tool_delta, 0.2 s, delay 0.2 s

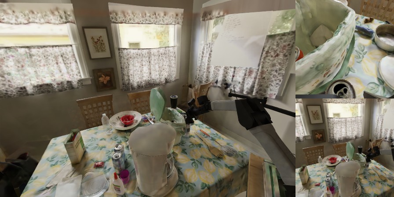R 290 520 787, -68 57 47, 57 1 82, 73. Camera 662, -2 36 93, 100 7 0

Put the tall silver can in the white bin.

R500496504500499502501
